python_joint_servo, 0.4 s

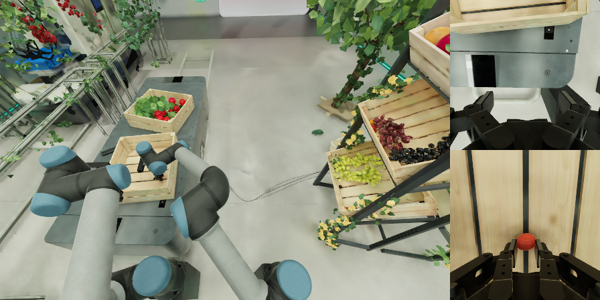R joints -137 -32 50 -108 -90 -54, 518 418 37, 1 0 -100, 99 12 1, 23. L joints -162 -117 117 -89 -91 17, 240 471 310, -2 -2 -100, 2 -100 2, 85. Camera -53 -35 978, 65 4 -76, 3 -100 -3
right.servo_j([-2.395, -0.551, 0.868, -1.889, -1.575, -0.940])
right.gripper.move(0.023)
left.servo_j([-2.819, -2.035, 2.042, -1.562, -1.580, 0.303])
left.gripper.move(0.085)

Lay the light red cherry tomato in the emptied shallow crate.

right.servo_j([-2.395, -0.551, 0.868, -1.888, -1.575, -0.940])
right.gripper.move(0.036)
